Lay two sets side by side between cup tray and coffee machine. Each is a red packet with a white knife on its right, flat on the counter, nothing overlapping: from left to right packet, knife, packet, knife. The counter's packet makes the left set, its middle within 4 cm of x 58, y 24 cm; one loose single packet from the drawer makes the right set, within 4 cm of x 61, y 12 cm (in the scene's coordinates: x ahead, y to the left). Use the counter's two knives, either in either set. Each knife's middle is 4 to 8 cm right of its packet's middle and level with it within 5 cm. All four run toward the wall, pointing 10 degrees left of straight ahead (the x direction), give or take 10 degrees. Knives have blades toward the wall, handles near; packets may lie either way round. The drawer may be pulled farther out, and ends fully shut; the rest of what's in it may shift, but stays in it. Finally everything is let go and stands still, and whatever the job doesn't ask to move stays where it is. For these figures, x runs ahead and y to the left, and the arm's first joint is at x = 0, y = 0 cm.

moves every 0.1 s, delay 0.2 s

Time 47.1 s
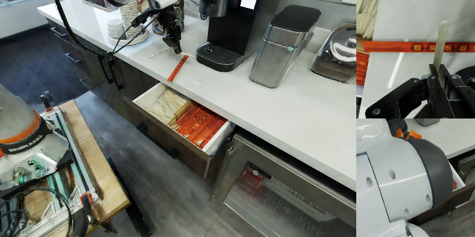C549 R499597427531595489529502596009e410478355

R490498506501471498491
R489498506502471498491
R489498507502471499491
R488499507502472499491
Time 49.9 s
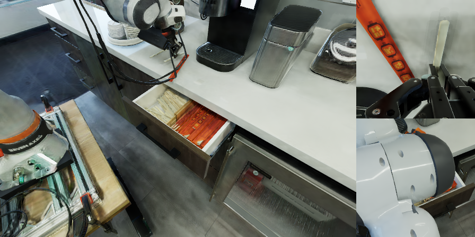C549 R495611443521595524426500567009e420483357

R505501505
R504501505
R504502504
R503502503
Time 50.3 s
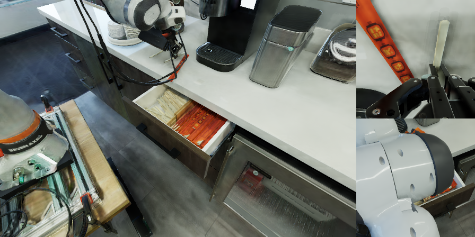C549 R495611444522595524426500567009e420483357

R502502502
R501501501
hold
hold
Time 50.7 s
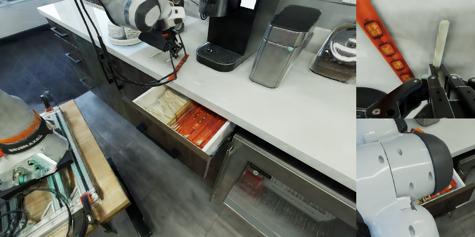C549 R496612444523594525427500568009e421484358

hold
R500498500499499500514
R500498500499499500513
R500491499499500500513
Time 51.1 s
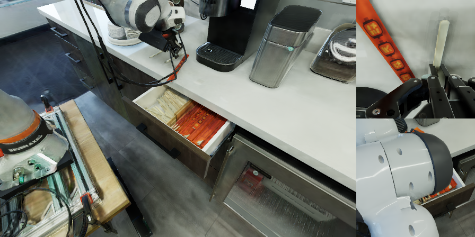C549 R496612445524594525427500568013e421484358

R499485499499500501505
R498482492497497502500
R496481484495494504500
R493483471492490506500
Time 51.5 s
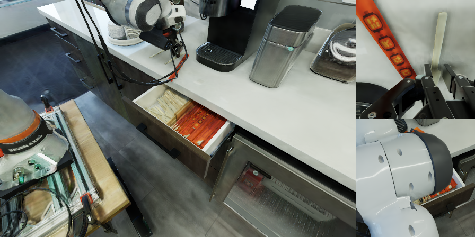C549 R497610445524594525427501568022e420483357

R493484460490488508500
R492488453489486508514
R491491451489485509514
R489494451490485509511
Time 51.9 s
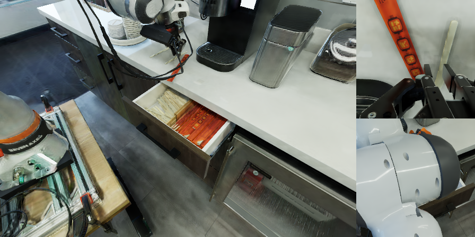C549 R498606435517597517420503560029e419481353

R487496455491486509500
R487496466494489507500
R486498472495490506500
R485499476495491506500
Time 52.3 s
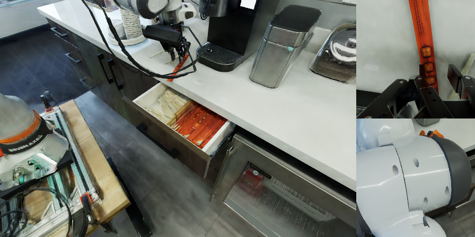C549 R498606424510599509414504551036e418479350

R485500477495491506500
R487499479496492506500
R489498481497493505500
R490497484498494504500
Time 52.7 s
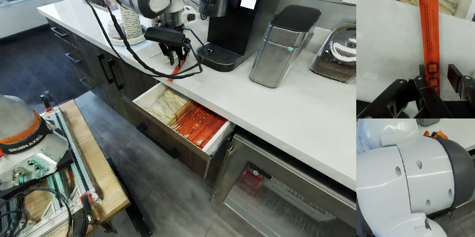C549 R497608418505600505410503544036e418479349

R491497486498495504500
R491498486497494504500
R491498486497494504500
R492498486497494504500
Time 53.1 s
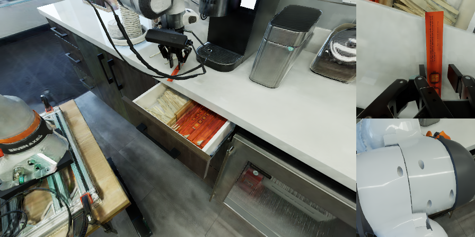C549 R496608415503600503409502541036e418479349

R494497489498495503500
R495497491498496502500
R496496493499497502500
R495496494499497502500
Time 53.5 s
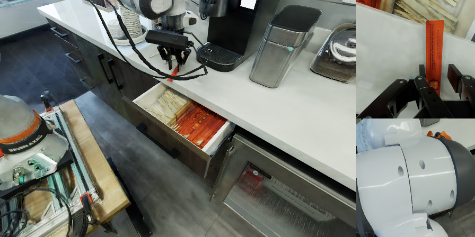C549 R495609413501600501408501539036e418479348

R495496494499497502500
R496496494499497502500
R496496495
R497496497
